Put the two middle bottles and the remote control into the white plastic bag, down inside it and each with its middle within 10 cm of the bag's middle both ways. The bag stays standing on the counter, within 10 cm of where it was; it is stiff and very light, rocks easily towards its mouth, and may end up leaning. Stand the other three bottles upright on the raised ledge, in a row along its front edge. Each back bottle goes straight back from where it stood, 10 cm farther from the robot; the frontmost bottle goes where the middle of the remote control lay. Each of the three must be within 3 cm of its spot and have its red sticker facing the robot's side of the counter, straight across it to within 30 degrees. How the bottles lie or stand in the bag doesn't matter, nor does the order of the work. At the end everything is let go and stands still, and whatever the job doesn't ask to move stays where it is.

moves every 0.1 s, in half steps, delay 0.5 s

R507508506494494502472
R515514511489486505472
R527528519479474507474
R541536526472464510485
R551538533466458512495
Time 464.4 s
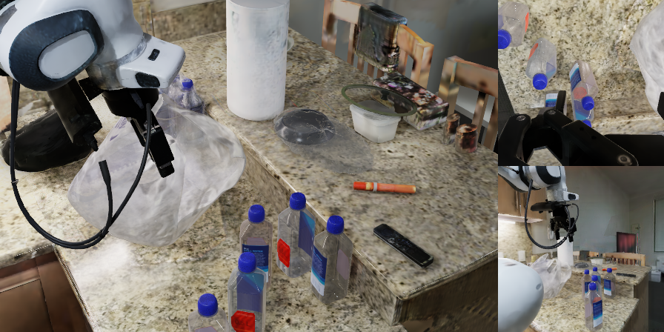C534 R460637453517596523455487588089e362586354

R557540537463456515500
R560538540461456516500
R561538542461454516500
R561536542461454514500
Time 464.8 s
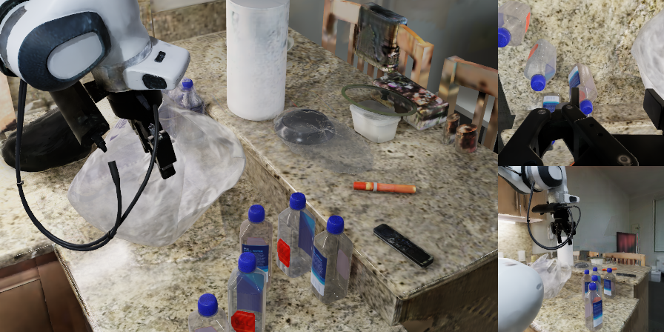C534 R460640453515597520450490586063e366584356

R559536542461454514500
R558536541461454514500
R558534541462454514500
R559534542462454514500
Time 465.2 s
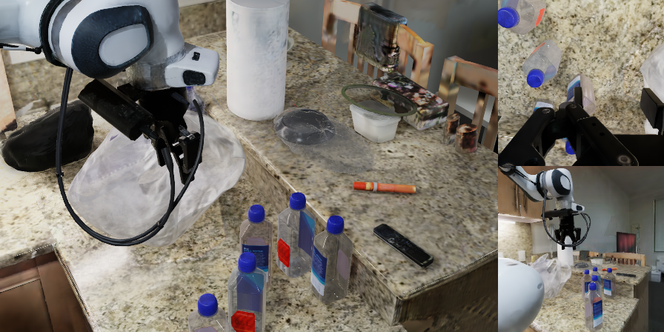C534 R466647457507600506434500575061e379577366

R561534542462454514500
R561534542463454515500
R561534542463456515500
R562534544463456515500
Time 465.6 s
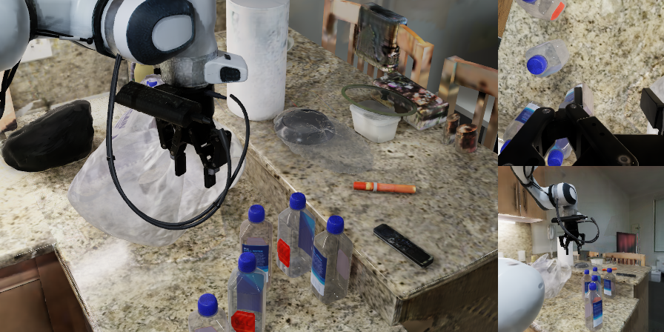C534 R473654462501599488419507558061e396573379

R562534544462456514500
R562534544464456513500
R559532542464458513500
R547520534474468511500
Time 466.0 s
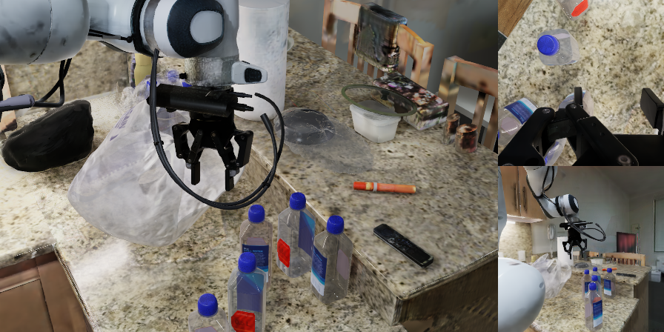C534 R480660466499596471408510537061e410575391

R544514532478474509500
R539508527480476509500
R538504523482476508500
R533504521483480507500
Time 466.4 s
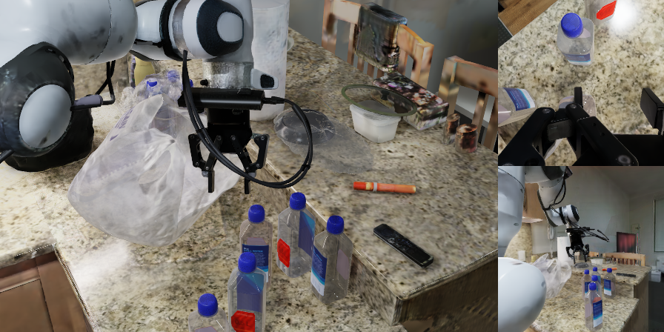C534 R487667471501589455401509515061e423581404

R525502518487486505500
R523500514488488503500
R523498514488488503500
R522498512488486503500
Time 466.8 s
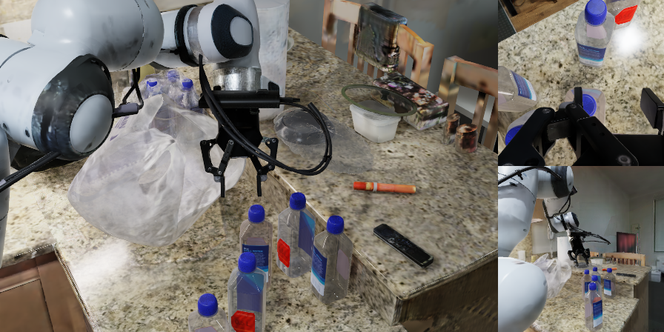C534 R492672474504584445400505500061e430587413

R523500514488486503500
R521500513488486503500
R517496510493490503500
R514494507494494502500
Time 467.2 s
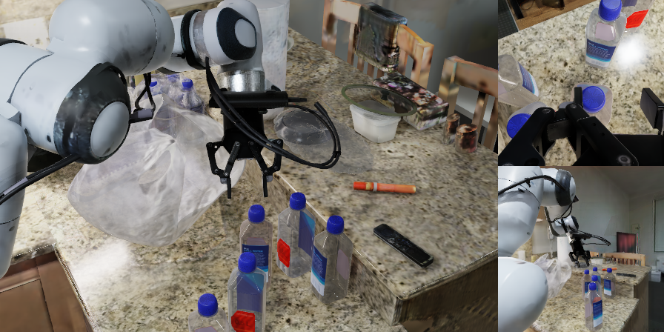C534 R495674476506580441400502493061e433592417

R512490504
R512486502
R512486502
R510488502
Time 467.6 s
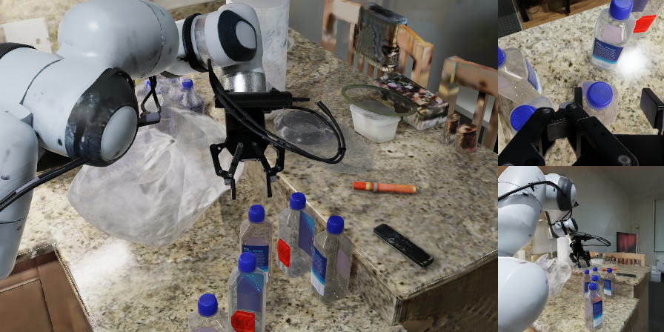C534 R496675478508578438401500487061e435594420

R508492503
R505496502
hold
hold
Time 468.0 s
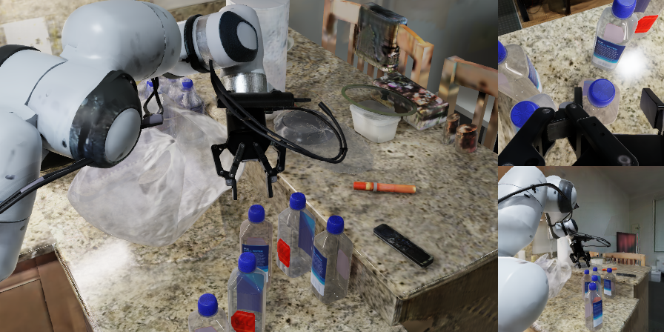C534 R497675478508577437401499486061e435595421

hold
hold
hold
R500508496
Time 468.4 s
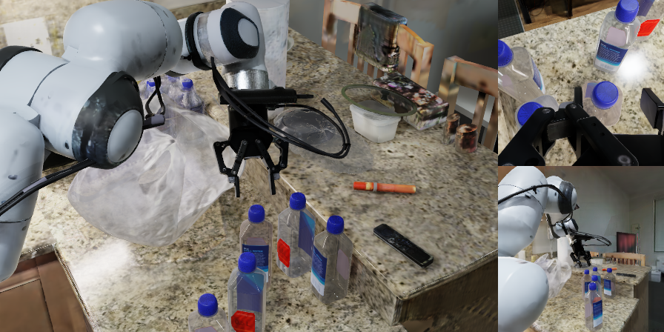C534 R498674478509577436401499485061e436596422

R501516491
R500528485
R503534481
R504536479
R507534480
R506528484
R505524485
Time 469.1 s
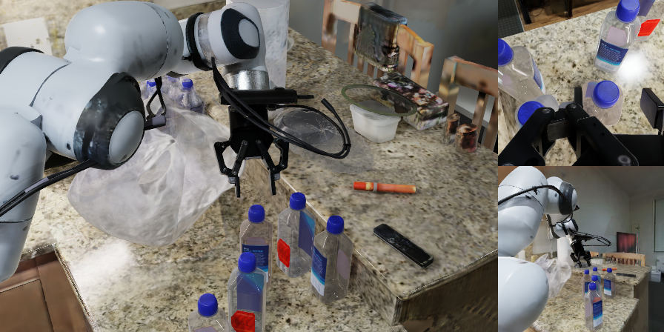C534 R498675478509576436401499485061e436597422

R505524485505500496500
R504524483505502496500
R503526481505502496500
R504518483504502494460
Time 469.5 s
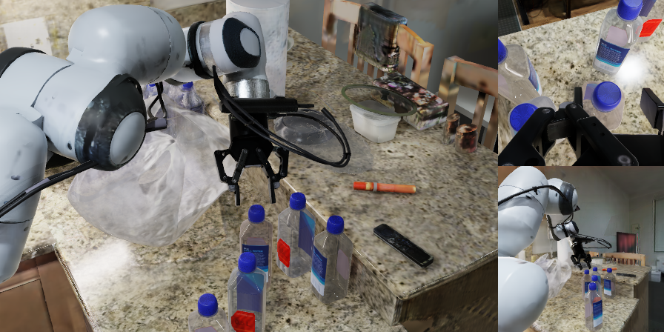C534 R498678477508576435401498485061e437597422

R503514486504502494460
R501508487504502494460
R500506489504504494460
R500504489504504494463
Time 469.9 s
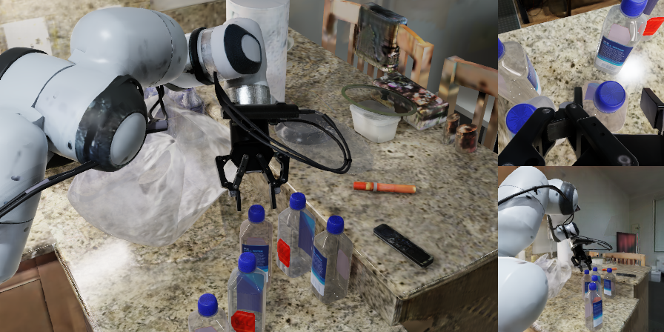C534 R498681476508576435401497484061e437597422

R500504489504504494470
R500504489505502496470
R500504489503502497470
R498504490
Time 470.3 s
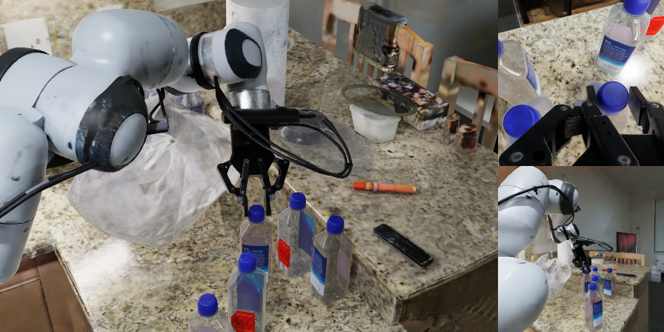C534 R499682475509576435401497483034e437597422

R498506494
R497506497
R496506500
R496506502
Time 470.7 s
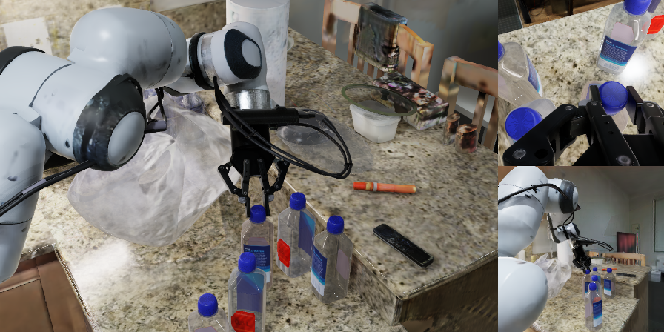C534 R499682475510576436401499484031e437596421

R496506502
R496506502
R496506502
R497506503
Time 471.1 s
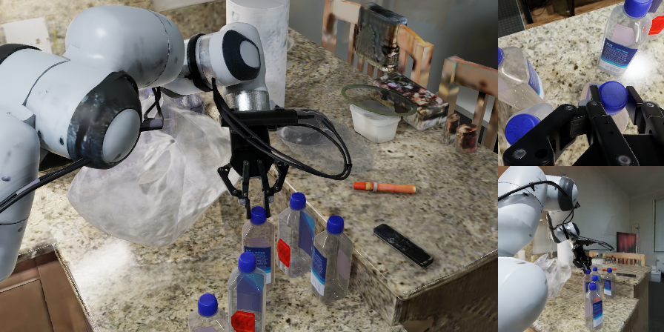C534 R499682474511577437401501485031e436594419

R497506503
R497506503
R497506503
R493480509507494506490
R487456516513490510490
R479412526525480518490
R471370534532472524490
R468356537539466525490
R466358538541462526490
R470388541541460526490
R473418539541460526490
R478450542539460527490
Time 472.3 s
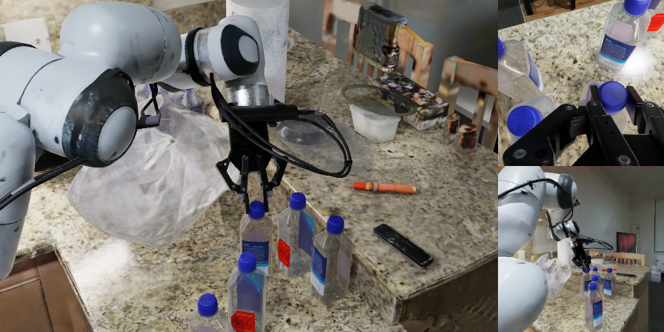C534 R498678476510580441402498481031e434592417

R483470542539458527490
R486488543539458527490
R486498545541458524490
R487510547541458524490
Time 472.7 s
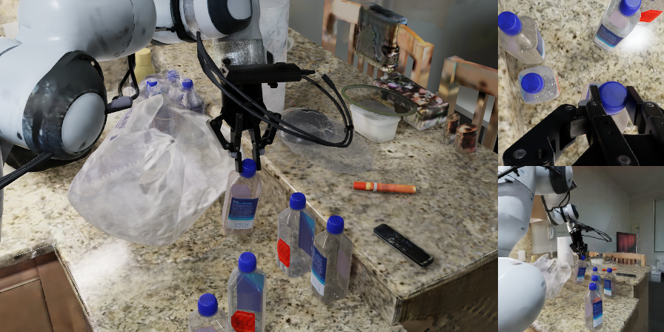C534 R494660482508592461407493465031e428585409

R487516547541458524490
R487520542537462521490
R490520539534466518490
R490516532528470514490
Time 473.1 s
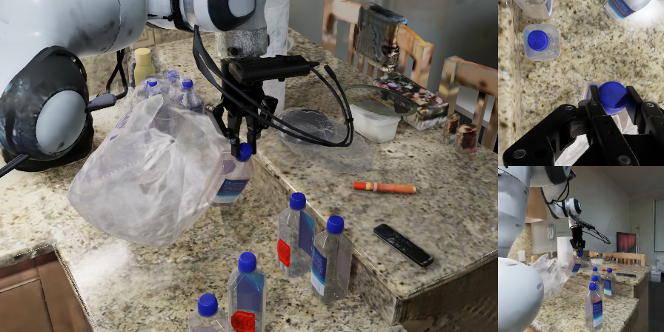C534 R493657489501598480415491448031e425581404

R489508531524474511490
R490504528519476509490
R490500528516480508490
R492500527516480506490
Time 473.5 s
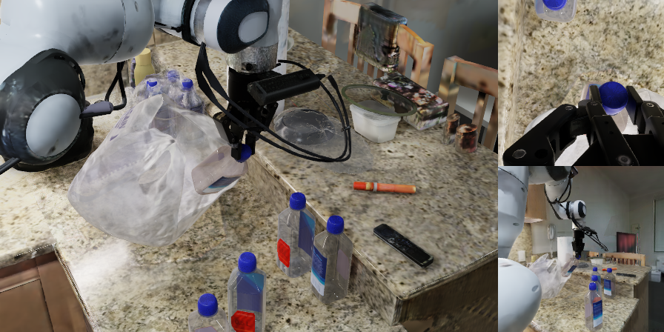C534 R492662495491600499426493434031e425581401

R495500528516482506490
R495502528516482508490
R496500528514484507490
R497496525511486506490
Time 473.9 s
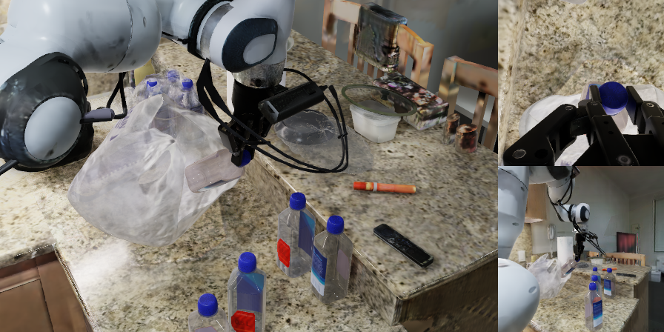C534 R492666497486599507432495427031e426581401

R497492523509488505490
R497488523508488503490
R497486523508490503490
R496486521507490501490
